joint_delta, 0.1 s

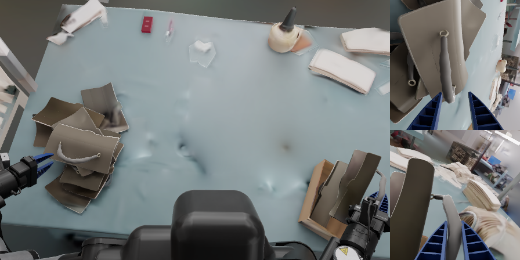R joints 64 -49 -17 -131 54 43 1, 210 -610 288, 74 -65 -18, -50 -71 49, 17. L joints 5 68 21 -58 -58 -75 -97, 360 530 218, 66 -47 -58, 53 -26 81, 34. Camera 13 16 1252, 41 -1 -91, 0 -100 1

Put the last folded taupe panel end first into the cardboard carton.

R449521547556547487519483 L500500500500500500500499
